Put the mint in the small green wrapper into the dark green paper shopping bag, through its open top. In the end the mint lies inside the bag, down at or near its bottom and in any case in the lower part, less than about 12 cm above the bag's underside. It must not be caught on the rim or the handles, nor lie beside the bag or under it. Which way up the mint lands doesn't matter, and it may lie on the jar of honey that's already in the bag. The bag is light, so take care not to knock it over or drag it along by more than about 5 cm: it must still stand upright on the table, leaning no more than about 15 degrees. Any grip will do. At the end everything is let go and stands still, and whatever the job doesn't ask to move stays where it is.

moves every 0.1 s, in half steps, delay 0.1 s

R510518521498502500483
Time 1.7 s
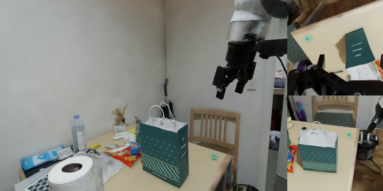C509 R567524364499595530408511462089e637459246

R517536543498506502483
R534570582494514504484
R546596615492520505500
R556616634488524505500
R559624644488528503500
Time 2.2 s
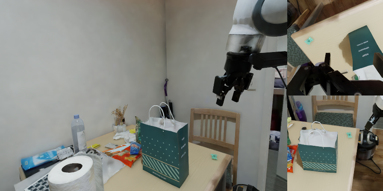C509 R572534375497596528405506469072e632455255

R557626644486530503500
R555622644484532501500
R551618645484536503500
R547616647484538503500
R543620647484542505500
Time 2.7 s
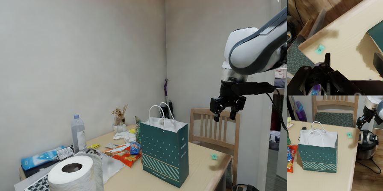C509 R584558398499598519401501488072e620448282

R539624646482544505500
R536630642482544505500
R536632642484544505500
R536638638486542505500
R536642634486540503500
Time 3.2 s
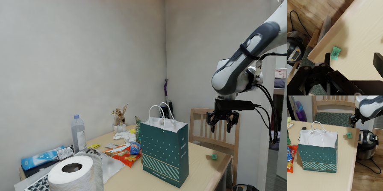C509 R592579417500600510401499511072e611453312

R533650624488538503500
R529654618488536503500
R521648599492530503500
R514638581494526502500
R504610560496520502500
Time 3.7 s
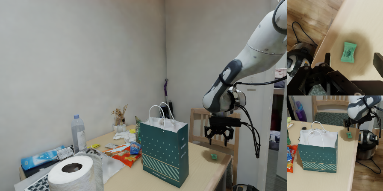C509 R599610435501600501405501532072e606471340

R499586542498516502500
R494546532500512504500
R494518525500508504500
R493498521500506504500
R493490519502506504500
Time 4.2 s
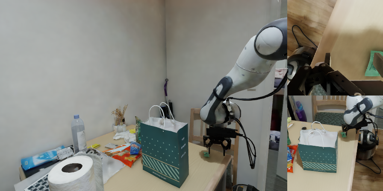C509 R600622439502600500407502536072e604481348

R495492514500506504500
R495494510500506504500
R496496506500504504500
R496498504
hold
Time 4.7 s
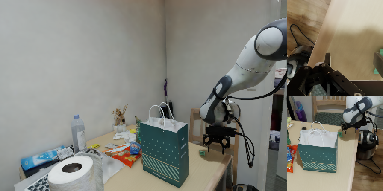C509 R600620441501600501408500538072e604481349

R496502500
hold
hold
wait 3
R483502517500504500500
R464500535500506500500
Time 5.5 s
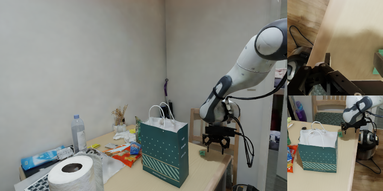C509 R599620441500600500408500539072e604482349

R444500554500510500500
R429500567500512498500
R434504565500512498500
R444508558500508498500
R469510540500506496500
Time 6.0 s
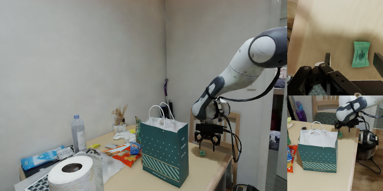C509 R587620450499600499411499545072e601487352

R488508525
R499504514
R505500508
R504496504
R504496502
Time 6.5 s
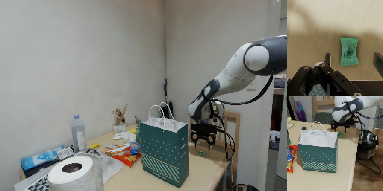C509 R586621453499600499411499546072e600491354

hold
hold
hold
hold
hold
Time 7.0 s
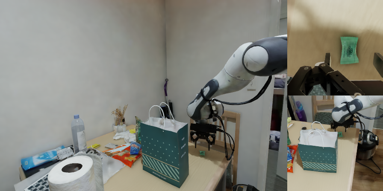C509 R586621453500600500411501546072e599491354

R504500500
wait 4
R498512498
R498522498
R496532500
R494538502
R492534507
R493530511
